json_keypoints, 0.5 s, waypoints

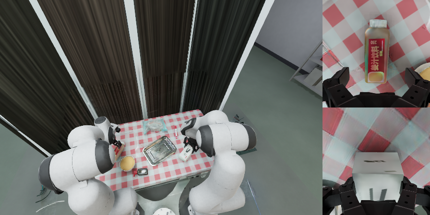R 388 -240 43, -24 25 -94, -72 -70 0, 57. L 427 353 122, 0 0 -100, -42 -91 0, 85. Camera -117 9 1115, 68 -4 -73, -7 -100 -1
{"right": {"points": [416.8, -269.9, 155.5, 415.7, -212.8, 43.1, 360.3, -266.7, 42.9]}, "left": {"points": [427.4, 352.9, 241.6, 405.4, 305.0, 121.7, 449.4, 400.1, 121.4]}}

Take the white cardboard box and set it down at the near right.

{"right": {"points": [420.4, -273.2, 179.9, 430.3, -207.4, 67.1, 354.2, -279.7, 67.1]}, "left": {"points": [426.3, 352.6, 240.6, 404.0, 304.7, 120.8, 448.0, 399.8, 120.4]}}
